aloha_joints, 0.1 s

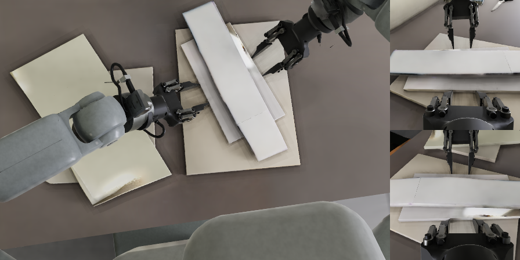R joints 7 37 -67 70 36 17 -71, 434 -170 21, -25 65 -72, 93 35 0, 47. L joints 8 -40 62 -107 -48 21 7, 385 -29 20, 24 -72 -65, -95 -31 0, 46. Camera 117 22 1250, 15 -2 -99, -14 -99 0
[0.142, -0.705, 1.086, -1.861, -0.835, 0.366, 0.126, 0.52, 0.123, 0.641, -1.164, 1.227, 0.634, 0.304, -1.237, 0.52]

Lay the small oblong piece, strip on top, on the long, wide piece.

[0.129, -0.701, 1.076, -1.884, -0.850, 0.385, 0.124, 0.51, 0.139, 0.634, -1.159, 1.256, 0.645, 0.293, -1.251, 0.51]
